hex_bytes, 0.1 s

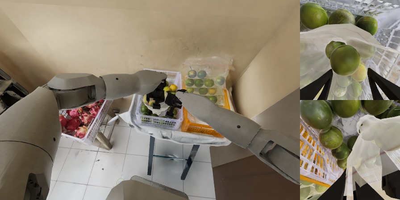R 138 736 459, -8 90 42, -93 -22 30, 8. L 28 756 477, -15 99 -2, -99 -15 1, 66. Base. Head 17 57. Camera 888, 0 84 54, 100 0 0

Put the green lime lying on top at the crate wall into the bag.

800800800800800800FFF8008008008008008002BF800800800800800
